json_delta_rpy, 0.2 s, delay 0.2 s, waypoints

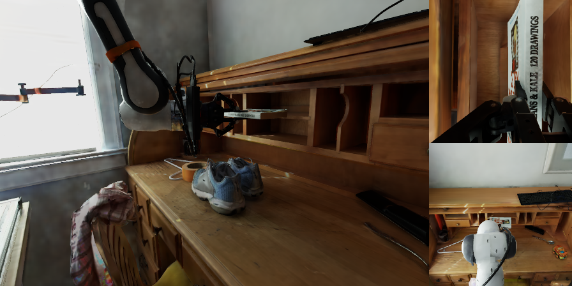R 654 -94 250, 89 -45 -4, -4 0 -100, 18. Camera 191 -556 298, 59 78 -20, 79 -61 -4

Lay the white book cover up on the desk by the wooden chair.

{"arm": {"position": {"x": -9.7, "y": -2.1, "z": 12.1}, "rotation": {"roll": -0.2, "pitch": -2.4, "yaw": -1.6}, "grip": 0.01}}
